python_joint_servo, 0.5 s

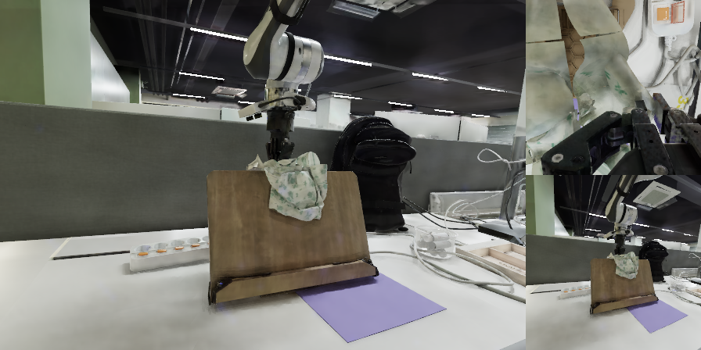R joints 6 30 -6 -93 4 122 90, 680 13 240, -2 1 -100, 100 -3 -2, 15. Camera 50 318 309, 92 -38 -11, -38 -92 5
arm.servo_j([0.111, 0.522, -0.111, -1.617, 0.077, 2.121, 1.567])
arm.gripper.move(0.015)

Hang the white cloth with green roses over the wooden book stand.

arm.servo_j([0.112, 0.529, -0.111, -1.626, 0.077, 2.156, 1.564])
arm.gripper.move(0.000)
